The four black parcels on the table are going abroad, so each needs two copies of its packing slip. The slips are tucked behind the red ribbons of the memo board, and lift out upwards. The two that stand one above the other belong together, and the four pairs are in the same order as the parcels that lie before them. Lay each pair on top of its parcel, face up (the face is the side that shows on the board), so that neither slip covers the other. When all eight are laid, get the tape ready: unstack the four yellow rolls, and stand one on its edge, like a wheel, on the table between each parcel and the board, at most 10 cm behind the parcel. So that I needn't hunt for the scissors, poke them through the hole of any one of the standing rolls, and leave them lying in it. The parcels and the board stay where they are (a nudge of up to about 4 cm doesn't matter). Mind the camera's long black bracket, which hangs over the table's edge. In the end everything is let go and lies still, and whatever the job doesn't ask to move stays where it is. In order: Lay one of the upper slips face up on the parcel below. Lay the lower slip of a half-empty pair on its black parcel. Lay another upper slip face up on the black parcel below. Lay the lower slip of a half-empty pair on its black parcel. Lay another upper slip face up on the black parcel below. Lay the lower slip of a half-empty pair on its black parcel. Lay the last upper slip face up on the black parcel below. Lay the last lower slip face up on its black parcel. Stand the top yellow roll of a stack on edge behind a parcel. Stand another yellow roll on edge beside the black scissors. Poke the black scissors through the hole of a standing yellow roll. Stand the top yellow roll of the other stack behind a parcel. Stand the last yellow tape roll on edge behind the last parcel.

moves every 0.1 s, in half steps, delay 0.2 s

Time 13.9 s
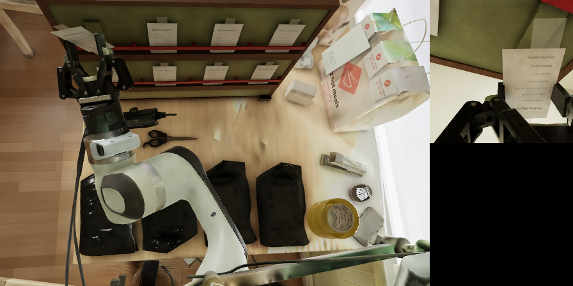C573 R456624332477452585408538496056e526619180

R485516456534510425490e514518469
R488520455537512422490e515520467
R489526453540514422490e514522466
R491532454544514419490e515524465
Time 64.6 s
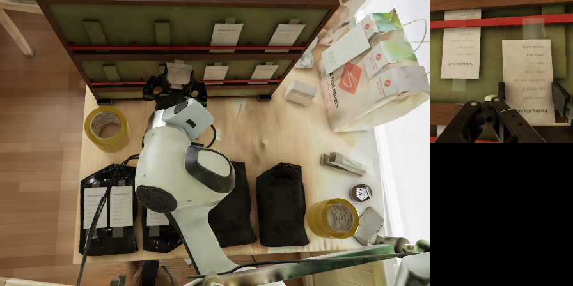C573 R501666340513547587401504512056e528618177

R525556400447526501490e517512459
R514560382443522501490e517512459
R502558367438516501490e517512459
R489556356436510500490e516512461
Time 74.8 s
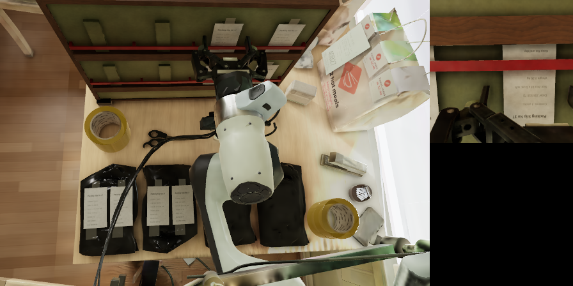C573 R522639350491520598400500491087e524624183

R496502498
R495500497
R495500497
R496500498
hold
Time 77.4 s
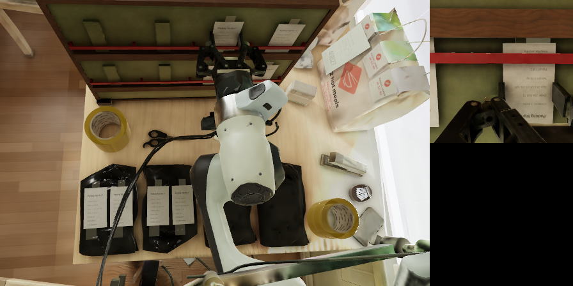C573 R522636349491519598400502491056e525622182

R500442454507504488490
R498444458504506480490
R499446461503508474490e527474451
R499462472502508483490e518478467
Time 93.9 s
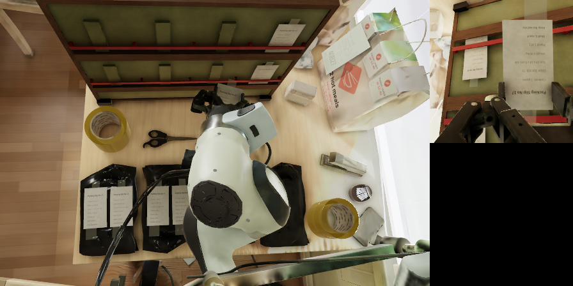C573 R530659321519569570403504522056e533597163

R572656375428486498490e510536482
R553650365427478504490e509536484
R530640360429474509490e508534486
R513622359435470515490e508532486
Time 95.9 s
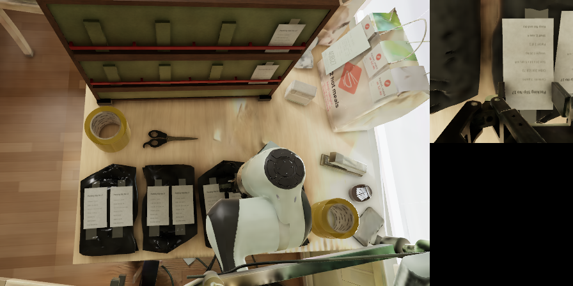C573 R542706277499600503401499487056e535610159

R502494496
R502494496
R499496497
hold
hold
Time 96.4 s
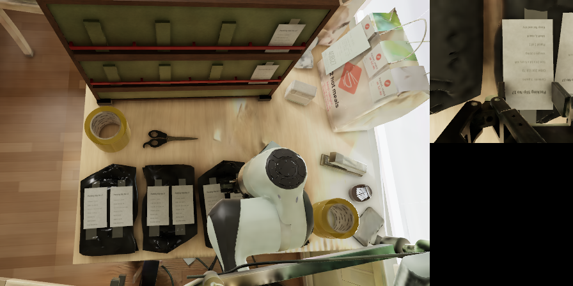C573 R543705277500600503401500487056e535609159

hold
hold
hold
hold
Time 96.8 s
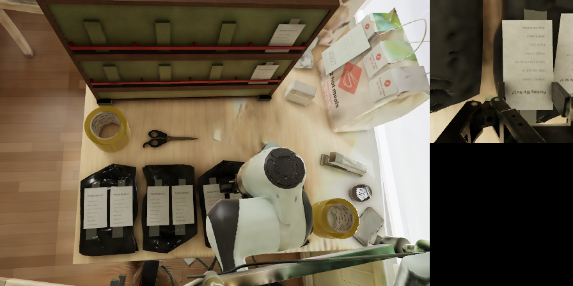C573 R542705277500600503401500486056e535609159

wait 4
R502498501502502501532
R502498501502502501532
R506490510515498501532
R508482518530496503524e510490453
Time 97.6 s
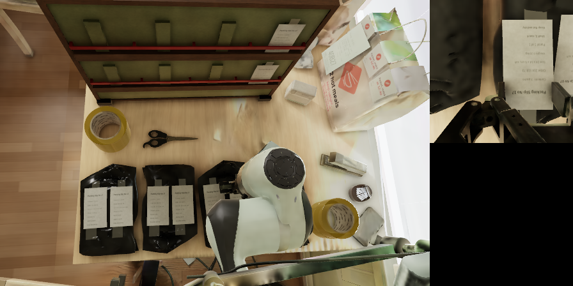C573 R542705276500600503401500487064e535609158

R515476526542494502512e513494439
R521474525546490502500
R515482515534490500500
R515480522534488500500
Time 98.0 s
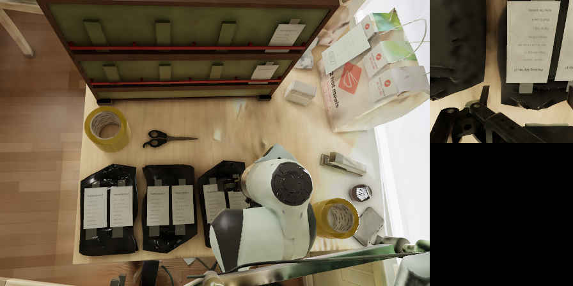C573 R544702281498598519401500487087e536608153

R516478534539488499500e505514462
R517472541547488498500e504520459
R519470533550488500500
R513478518535490498500
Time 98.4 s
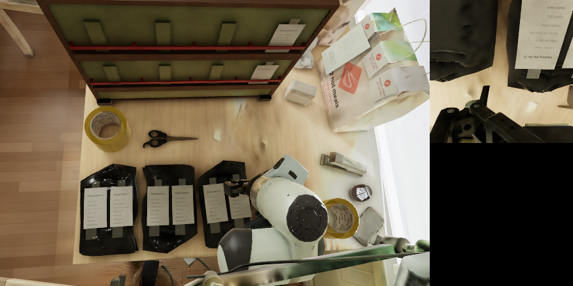C573 R547698284495593537401501484087e537609146

R506484510522492496500e501520473
R498490512513494498500e500520487
R493494517511494497500
R495496518508494498500
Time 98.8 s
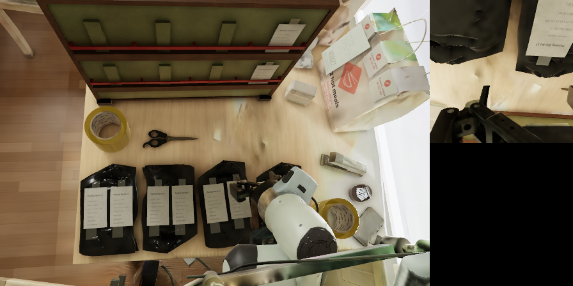C573 R549696284494588548402503482087e538609141

R498498517506494497500
R499500515506496497500
R498500512505498498500
R496500512
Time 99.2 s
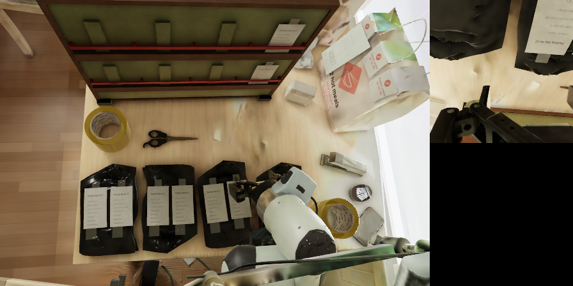C573 R549695285495587549402505480087e538610141

R497500510
R501500507
R505500503
R509500500
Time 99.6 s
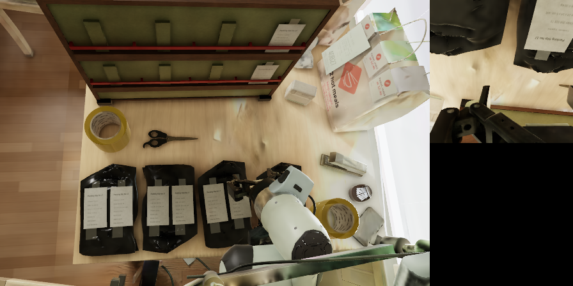C573 R548696286494586551402505479087e538611141

R508500498
R505500498
hold
hold
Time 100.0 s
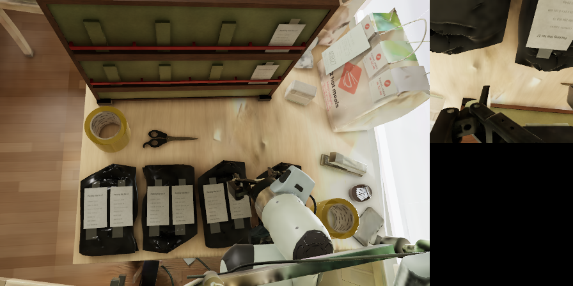C573 R549695286494586551402505480087e538612141

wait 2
R498486520504498502500e500504509
R498446579518496505500e497510539
R497388657538492509500e492522582
R492330732559492516500e480532630
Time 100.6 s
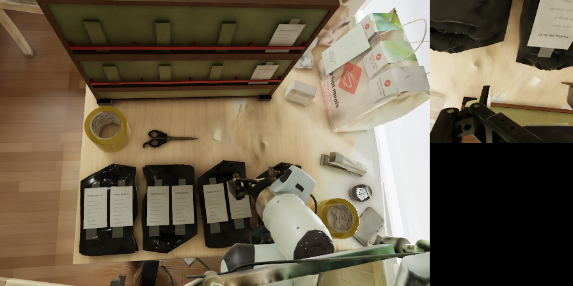C573 R549693288494585553402506479087e538613144

R492368691547494514500e481528615
R496352709555500516500e468534639
R506334717566506520500e453542650
R510374662552506517500e459538614
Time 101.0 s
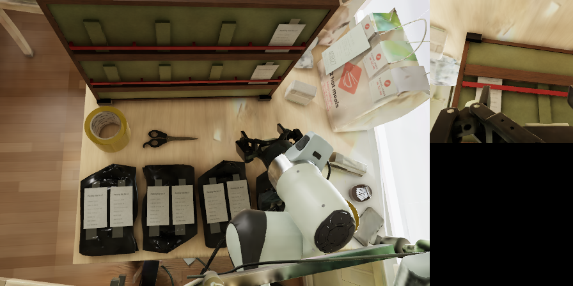C573 R548669317488568573403507477087e535616156

R522376657554512518500e445542623
R530388641553516520500e437542621
R536400626551520519500e433538616
R528432595537518516500e440530595
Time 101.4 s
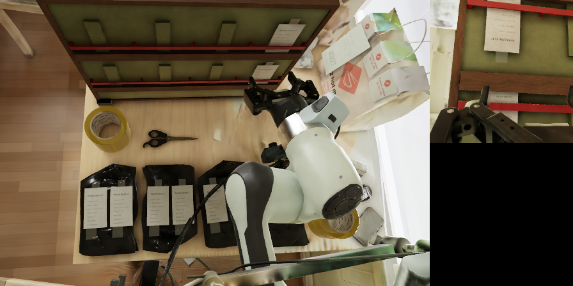C573 R550650338486546588402505482087e530620171

R514462562522512510500e457516563
R503476536512508507500
R498476520509504505500
R495472513508502502500
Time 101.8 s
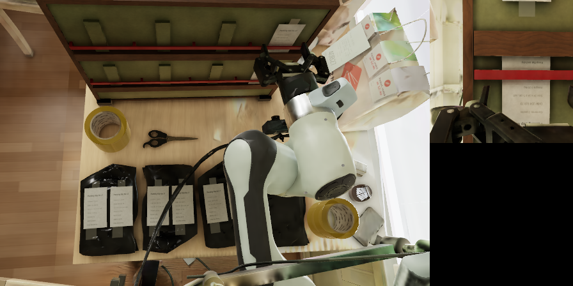C573 R555643350491530595400501490087e523625183

R491470513508500502500
R486472513508500502500
R484476512
R485484510
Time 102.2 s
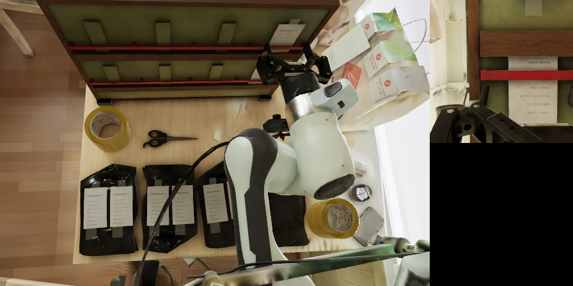C573 R556642351492528596400501491087e522625184

R492492507
R499496502
R504498497
R505498498
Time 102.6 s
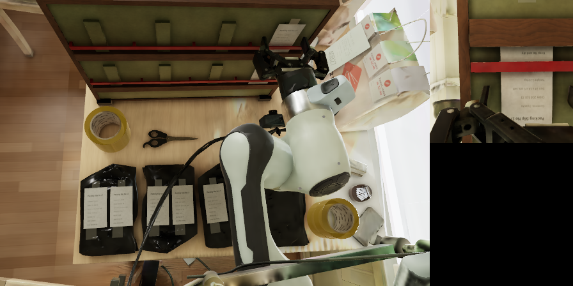C573 R554640352491525596400500491087e522625185

R504498497
R504498497
hold
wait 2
R499504497
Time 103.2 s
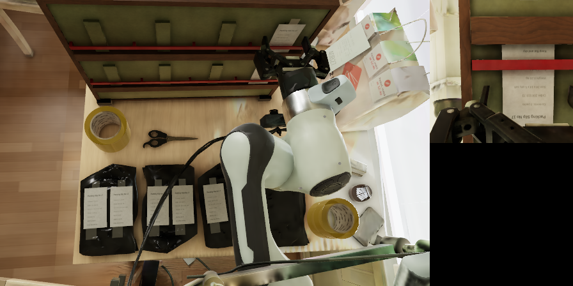C573 R554639352492525596400500491087e522625185

R499504497
R498506499
R498504499
hold
hold
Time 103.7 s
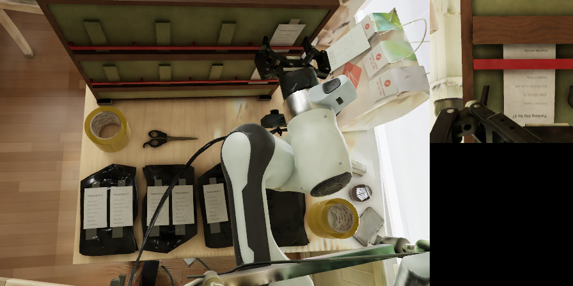C573 R555639352492525596400501491087e522625185

hold
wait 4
R498500499499500502460
R498500499499500502460
R498500499499500502460
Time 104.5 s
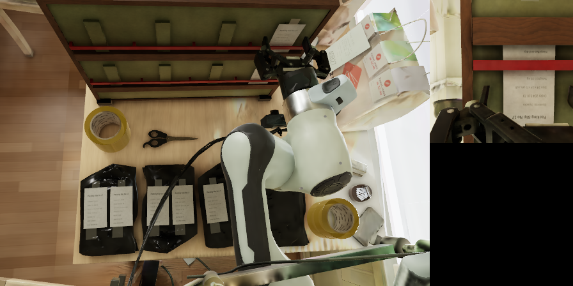C573 R554640352492526596400501491087e522625185

R498500499499500502470
R498500499499500502485
R498500499500500500487
R498500499500500500487
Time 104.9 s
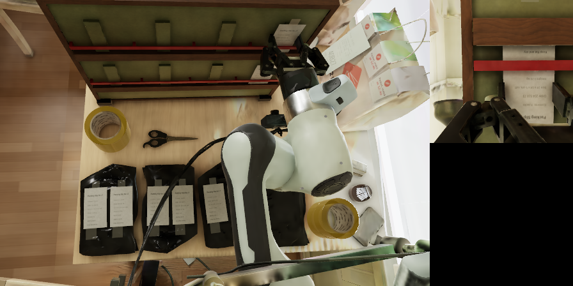C573 R555640352492526596400500491056e522624185

R498500499500500500487
hold
hold
hold
hold
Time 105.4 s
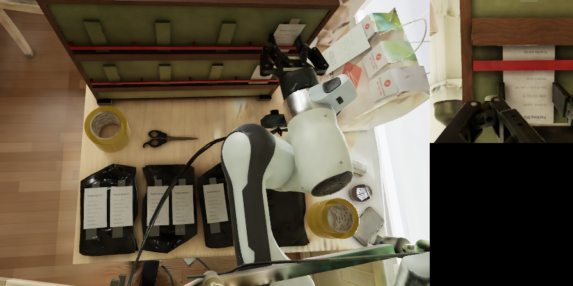C573 R554640352491526596400500491056e522624184

R501454489509500500490
R502408480517500502490
R509404471524506490490
R513418464527514480490e527464467
R512454461524516477490e523468469
R507484463518514480490
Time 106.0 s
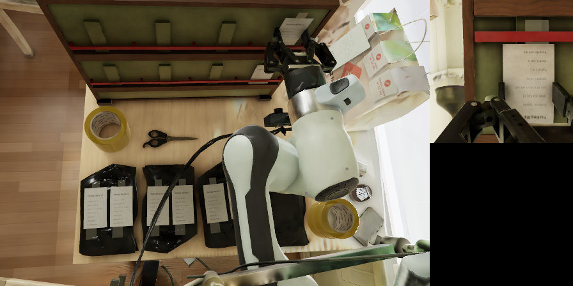C573 R555630350494520598400502493056e524622182

R503492470513510484490
R504486475511506488490
R504480480510506490490
R502476483510506490490
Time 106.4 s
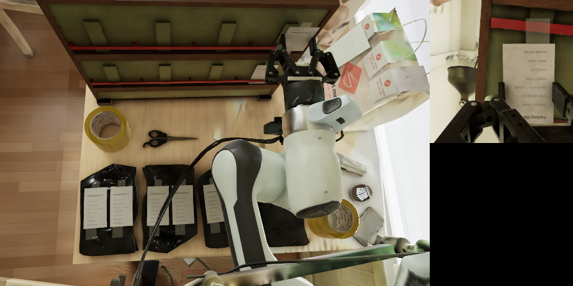C573 R557629344502512599401512501056e527619178

R502474483511506488490
R499474486509504487490
R496472491507502490490
R495472497506500494490
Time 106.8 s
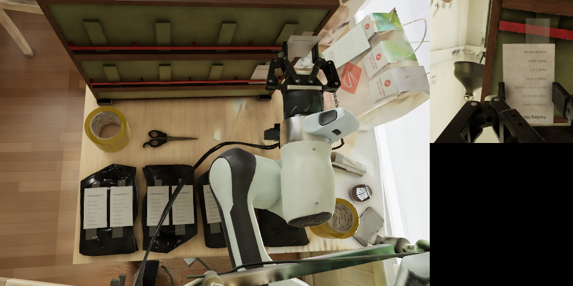C573 R559629341506508599401516505056e528617177

R493470501505500496490
R492470502506500497490
R491472504506500497490
R491472504506500497490
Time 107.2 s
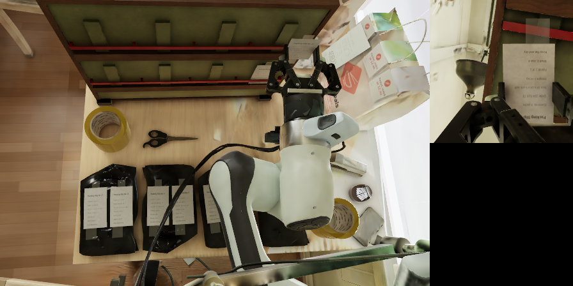C573 R559630340507508599402517505056e528616177

R493476505505500496490
R495482504
R497490505
R498496504
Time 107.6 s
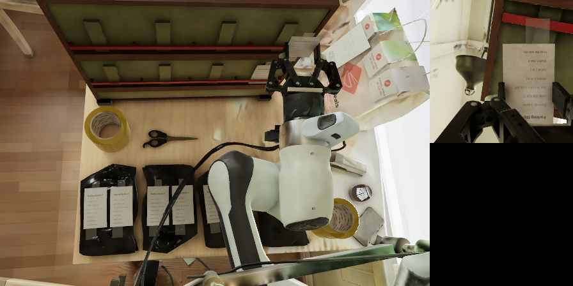C573 R558626340507506600402518506056e528615177

hold
R501502503
R504504502
R504504502
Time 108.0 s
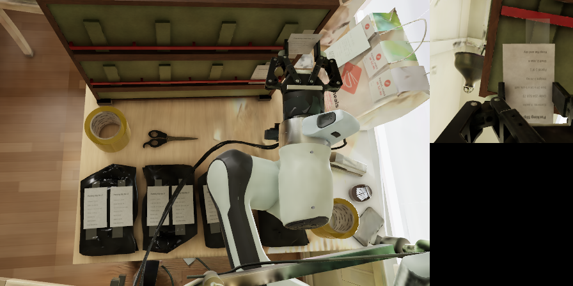C573 R558626340506505600402519505056e528615177

R504502500
R504502500
R506500501
R504500502
R504500502
hold
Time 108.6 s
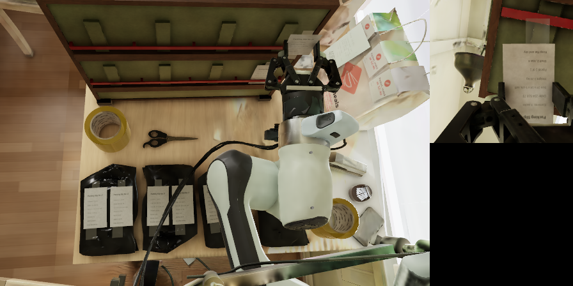C573 R558626340507505600402519506056e528615177

hold
hold
hold
hold
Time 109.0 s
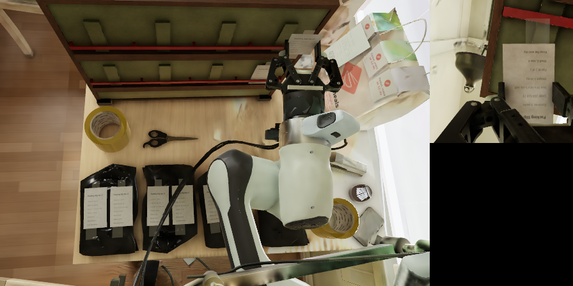C573 R558626340507505600402519506056e528615177

hold
R500508500497500501490e501504498
R502526501490498501490e502502496
R504552502479494500490e504498493
R505584498465492502490e506494489
R512612491453490502490e509488484
R521638475444492502490e511482479
R529656454436492501490e513476475
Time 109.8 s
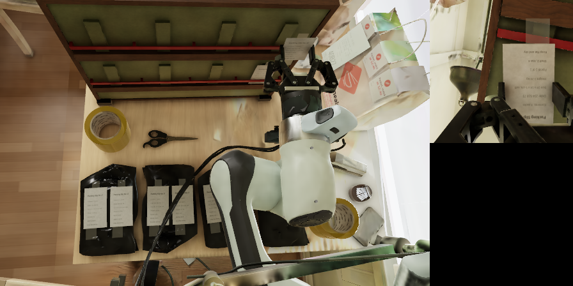C573 R558634341504516599402519501056e528615177

R535670430428494502490e515468472
R545676404421496503490e517460468
R551674377416498504490e515456467
R558668352414502503490e515456467
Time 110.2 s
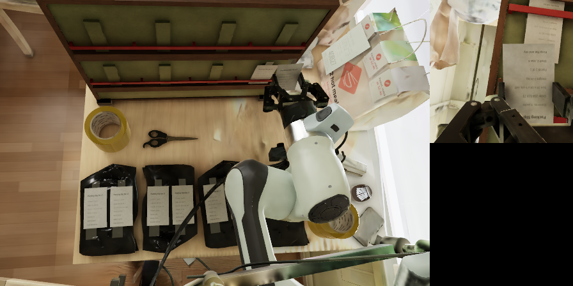C573 R562660336500547588402515492056e529614175

R560654330414506503490e513456468
R559638316416508504490e512456470
R555618309420510505490e511458472
R550594311427512504490e509462475
